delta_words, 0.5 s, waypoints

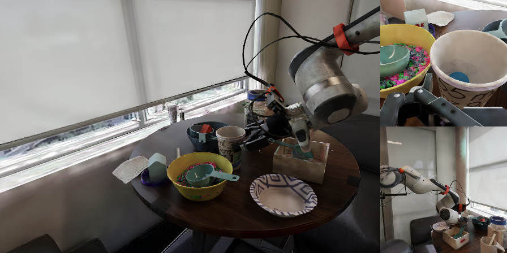R 109 320 620, -88 43 21, 24 3 97, 88. Camera 401, -3 38 93, 100 7 0

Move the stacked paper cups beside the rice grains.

R left 7 down 4 away 2 tipaway 2 ccw 1
